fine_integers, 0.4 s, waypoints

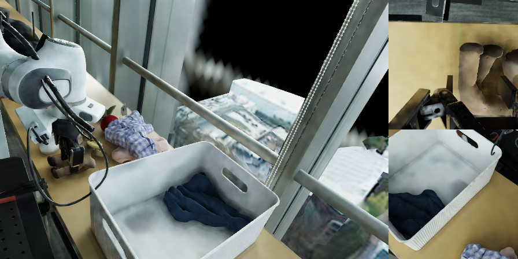R 427 196 49, 1 0 -100, -12 99 0, 59. Camera 293 -411 554, 61 63 -48, 78 -58 22
42657,19612,4900,-1959,31251,65,5881

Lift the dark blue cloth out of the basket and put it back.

48595,13270,19395,-1589,31422,99,8840
